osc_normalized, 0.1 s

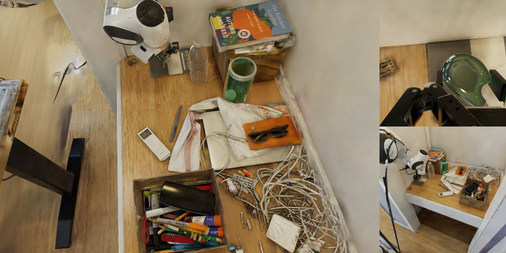R 653 320 51, -1 45 -89, 100 1 -1, 62. Camera 720 -371 769, 3 46 -89, 100 -7 0

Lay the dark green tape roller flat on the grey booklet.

[0.000, 0.000, 0.000, 0.000, 0.000, 0.000, 0.51]
